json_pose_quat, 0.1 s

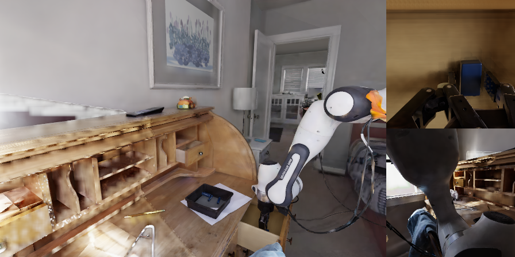R 552 -95 -136, 0 0 -100, -30 95 0, 42. Camera 165 670 537, 75 -63 -21, -64 -77 -1
{"arm": {"position": [0.552, -0.095, -0.136], "rotation": [0.000, -0.151, 0.989, -0.001], "gripper": 0.042}}

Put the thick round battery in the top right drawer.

{"arm": {"position": [0.550, -0.095, -0.135], "rotation": [-0.003, -0.152, 0.988, 0.000]}}
